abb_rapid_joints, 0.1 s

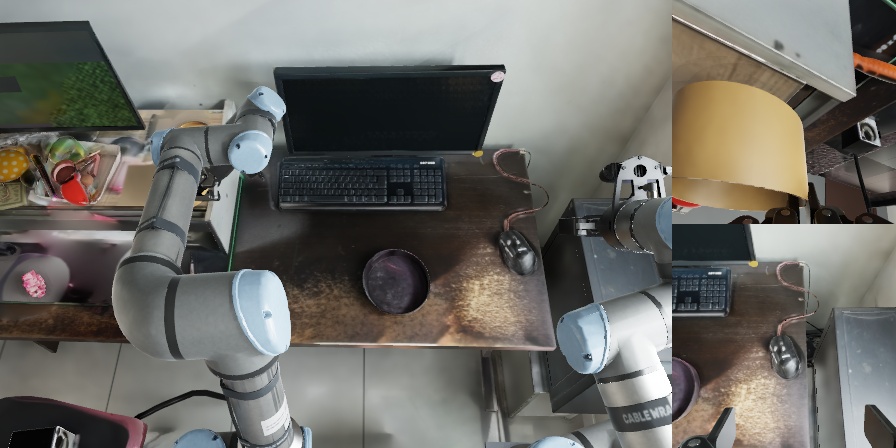R joints -72 -53 -112 -77 82 15, 373 -379 431, 49 1 -87, 1 -100 0, 88. L joints -86 -110 -86 -95 135 52, 542 421 259, -30 69 -66, -86 -50 -13, 8. Camera -115 5 1292, 49 6 -87, 3 -100 -5
T_ROB_R: MoveAbsJ [-72.1,-53.1,-111.8,-77.2,81.7,15.0], vmax, fine, tool0;
T_ROB_R: g_MoveTo 87.6;
T_ROB_L: MoveAbsJ [-85.6,-109.5,-86.1,-94.7,135.4,52.2], vmax, fine, tool0;
T_ROB_L: g_MoveTo 8.4;

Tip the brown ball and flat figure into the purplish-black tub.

T_ROB_L: MoveAbsJ [-85.6,-108.8,-83.8,-97.7,135.3,52.1], vmax, fine, tool0;
T_ROB_L: g_MoveTo 0.0;
